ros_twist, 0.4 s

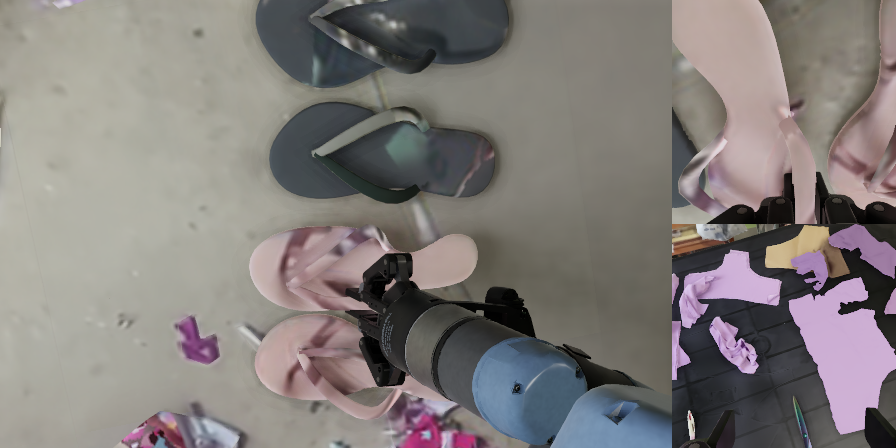R 374 -362 432, 51 1 -86, 1 -100 -1, 88. L 263 644 -622, 3 31 -95, -100 3 -2, 16. Camera 468 786 368, -12 -12 -99, 3 -99 11

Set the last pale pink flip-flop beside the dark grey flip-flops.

right_twist: {linear: {x: 0.000, y: 0.000, z: 0.000}, angular: {x: 0.00, y: 0.00, z: 0.00}}
right_gripper: {position: 0.088}
left_twist: {linear: {x: -0.001, y: 0.000, z: -0.006}, angular: {x: 0.01, y: -0.01, z: 0.00}}
left_gripper: {position: 0.000}
